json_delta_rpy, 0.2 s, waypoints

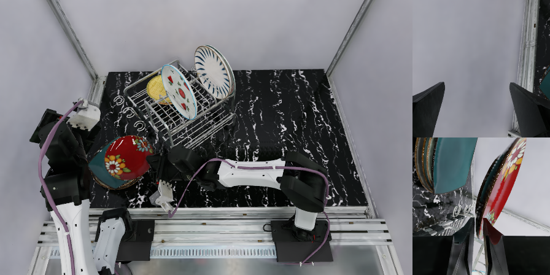R 190 203 194, 17 89 -43, -5 45 89, 7. L 210 429 361, 84 47 -26, 14 -66 -74, 86. Camera -169 11 963, 50 1 -86, 0 -100 -1

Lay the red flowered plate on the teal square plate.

{"right": {"position": {"x": 13.5, "y": 34.2, "z": -16.3}, "rotation": {"roll": 0.4, "pitch": 1.6, "yaw": -0.4}, "grip": 0.00}, "left": {"position": {"x": -0.1, "y": 0.1, "z": -0.3}, "rotation": {"roll": 0.0, "pitch": 0.0, "yaw": 0.1}}}
